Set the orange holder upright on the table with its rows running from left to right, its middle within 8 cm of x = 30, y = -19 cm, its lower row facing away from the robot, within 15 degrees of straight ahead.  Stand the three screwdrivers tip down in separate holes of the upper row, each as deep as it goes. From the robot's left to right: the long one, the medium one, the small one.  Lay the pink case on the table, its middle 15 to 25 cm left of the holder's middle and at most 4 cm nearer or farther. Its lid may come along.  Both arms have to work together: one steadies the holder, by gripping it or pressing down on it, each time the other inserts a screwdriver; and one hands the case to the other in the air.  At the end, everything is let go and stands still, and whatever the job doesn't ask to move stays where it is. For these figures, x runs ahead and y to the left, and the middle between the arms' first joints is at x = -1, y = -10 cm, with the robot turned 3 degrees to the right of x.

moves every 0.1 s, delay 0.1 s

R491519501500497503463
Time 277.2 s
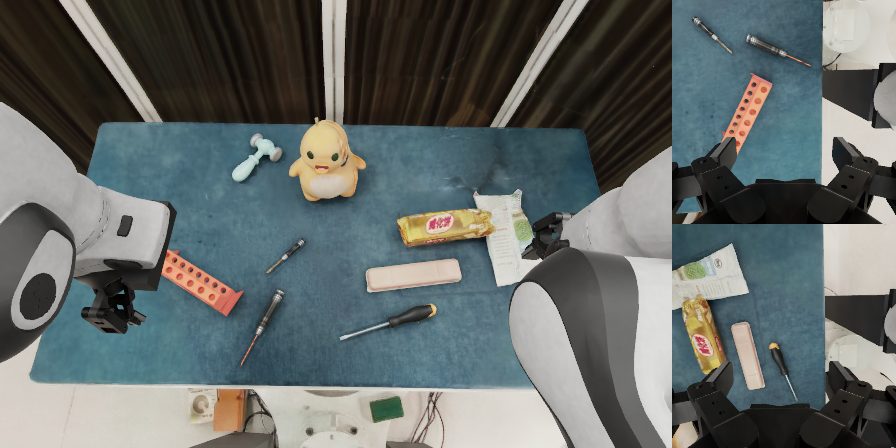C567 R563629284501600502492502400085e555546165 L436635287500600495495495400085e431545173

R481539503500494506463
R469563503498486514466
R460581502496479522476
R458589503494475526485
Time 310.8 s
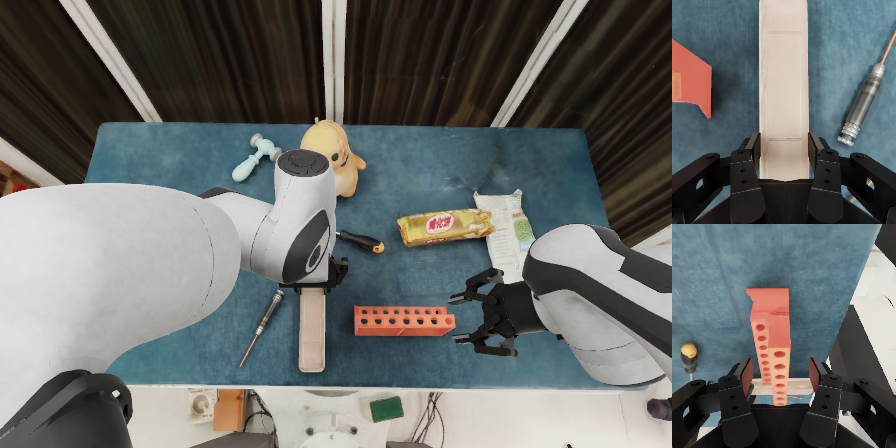C567 R551675283442582499500500400052e565538204 L488696301499596473400499500041e449550246

L502508502
L502507502
L502509501
L502511501
L501512501
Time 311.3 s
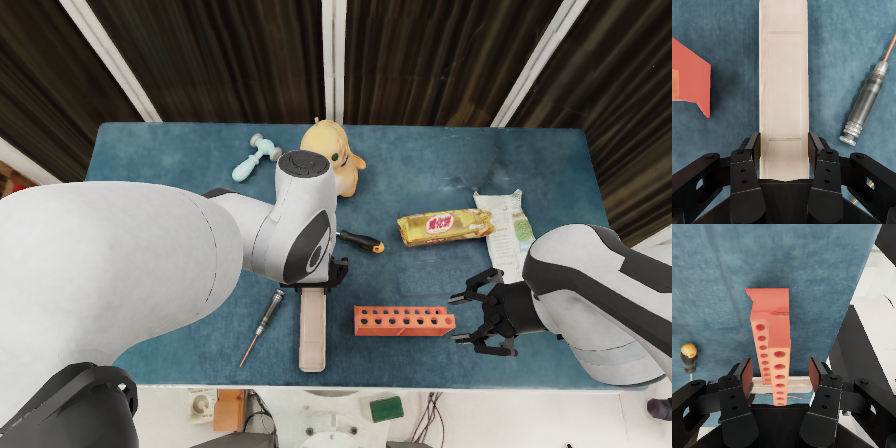C567 R551675283442582499500500400052e565538204 L488697301499596473400499500041e449550247

L501512501
L501510501
L501507501
L501505501
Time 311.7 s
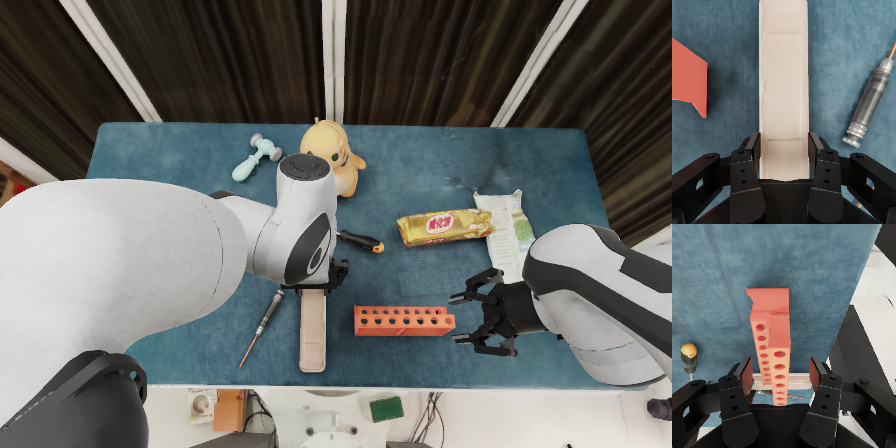C567 R551675283442582499500500400052e565538204 L488699301499596473400499500041e450551248

L501504501
L501504501
L501504501
L501504501
L501503500
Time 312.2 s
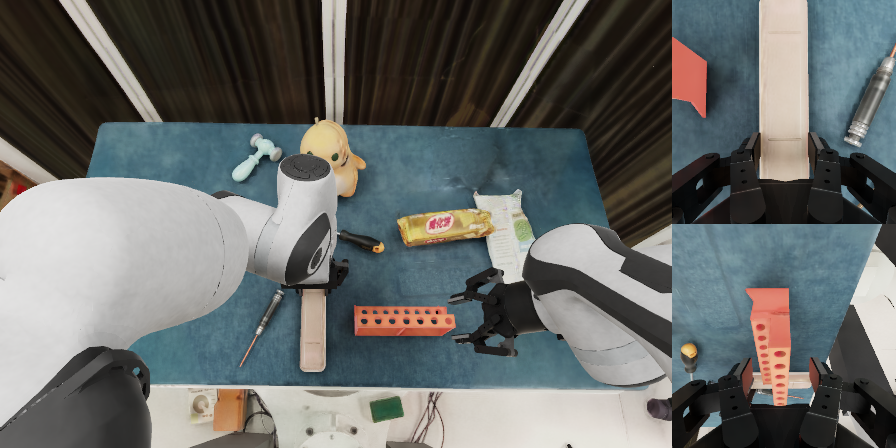C567 R551675283442582500500500400052e565538203 L489699301499596473400500500041e450552249

hold
hold
hold
R498507500 L500500500500500500519
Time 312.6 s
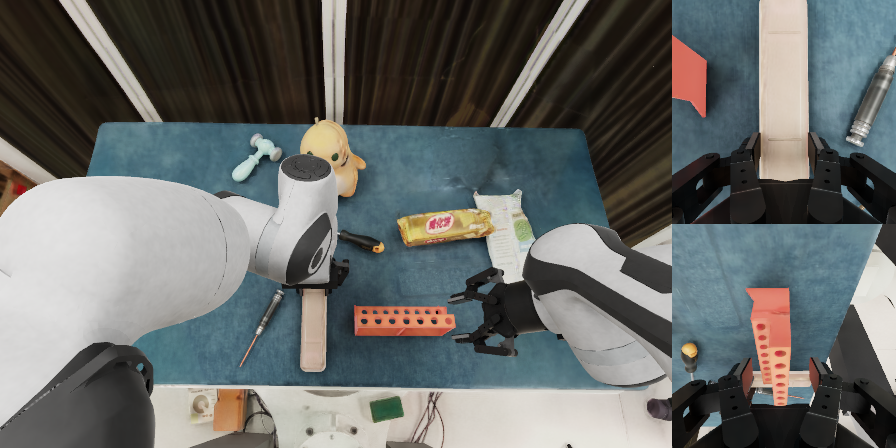C567 R551675283442582500500500400052e565538203 L489700301499596473400500500041e450552250

R495514500500501500500 L500500500500500500519
R493520500 L499490502502489499519
R491524499 L499479504503478499511
R491524500498499498500 L497473507505464499500
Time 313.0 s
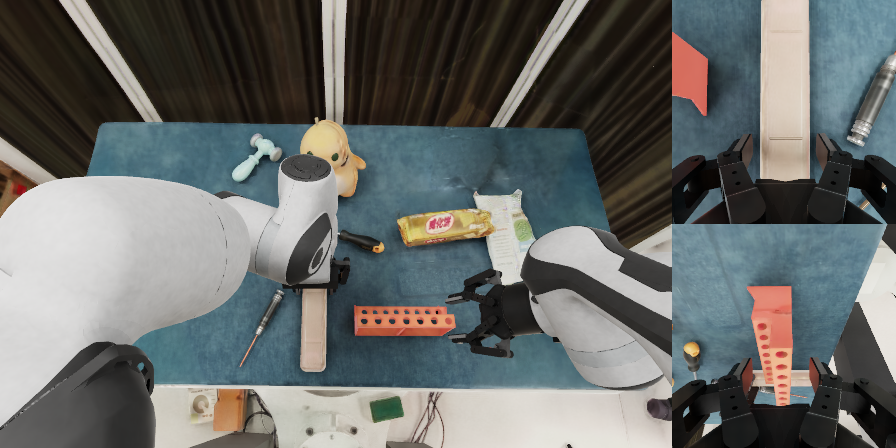C567 R549676283441581502498502400052e565538205 L489700302501596473400500497059e450552249

R492523500498499498500 L494469507507456500500
R495517501498499498500 L491469506508451501500
R498512501498499498500 L488472504508449502500
R500509502 L488476504507448503500
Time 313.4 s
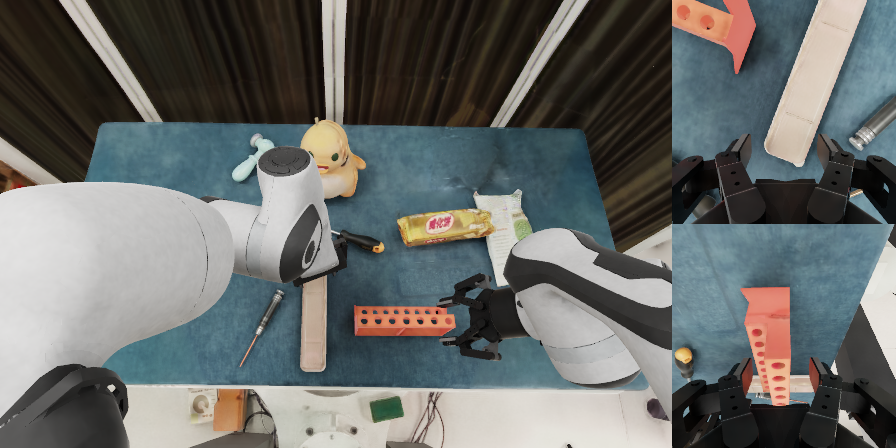C567 R547681282441581502498501400052e563538209 L490695308510598482409502458059e448549246

R501506503 L488479504507447504500
R500506503499499499460 L489483505506447505500
R500506503499499499460 L490485506506447505500
R500505503499499499460 L489487507505447506477
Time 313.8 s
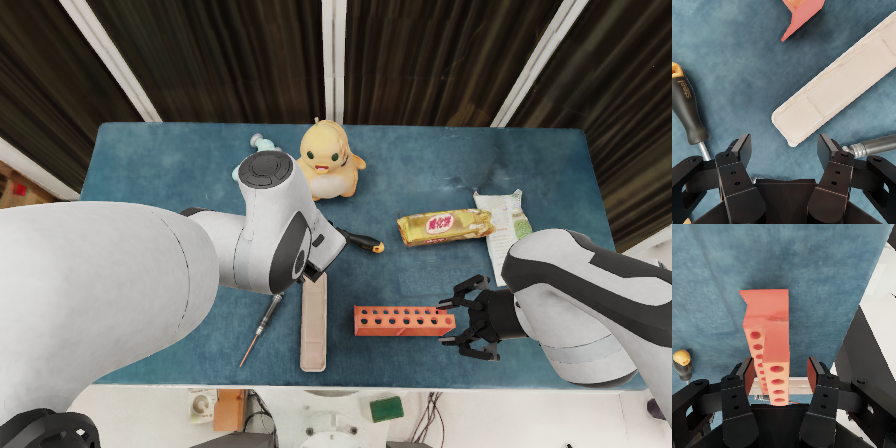C567 R547681282442581502498501400044e563539210 L488691312512599495441503419059e447547241

R501504503499499499461 L488489508505448507477
R501503503499499499470 L488490509504448507480
R501501502499499500478 L488492510503447507490
R501501500499500500478 L489494512502447507500
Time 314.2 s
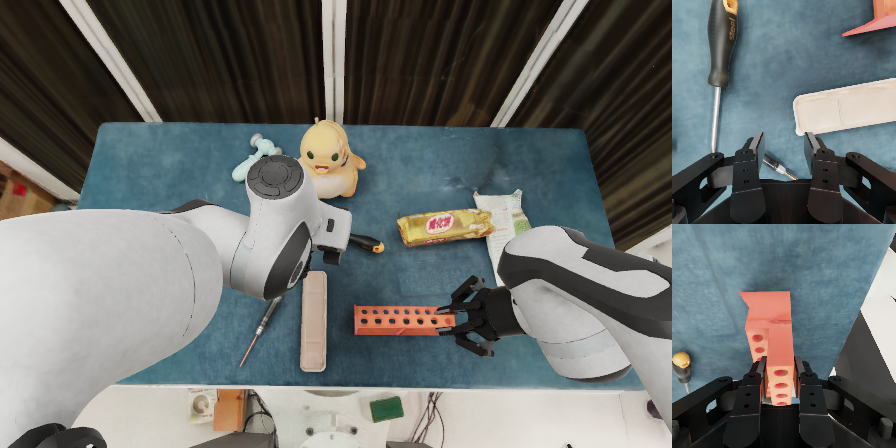C567 R547682283443582501499500400022e563539212 L486690316505600504488504401036e449547240

R501501499499500500478 L489495515501447508500
L489500518499447508500
L488504520498447509500
L488513521497456508500
